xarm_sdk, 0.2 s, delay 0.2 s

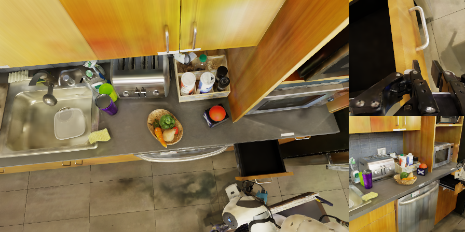R 239 53 -32, 15 -65 -74, -81 35 -47, 23. Camera 435 425 1095, 28 -9 -96, -33 -95 -1
arm.set_servo_cartesian([239.1, 52.8, -31.5, -147.5, -28.5, -130.4])
arm.set_gripper_position(221)

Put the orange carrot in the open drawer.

arm.set_servo_cartesian([271.6, 103.4, 1.7, -150.9, -24.6, -134.6])
arm.set_gripper_position(216)
